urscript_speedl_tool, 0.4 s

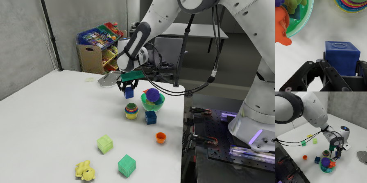R -59 553 842, 2 100 3, -93 3 -36, 48. Camera 640, 0 54 84, 100 0 0

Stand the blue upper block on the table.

speedl(in_tool([-0.003, 0.000, 0.057, 0.01, 0.00, -0.03]), a=5)
rq_move(232)
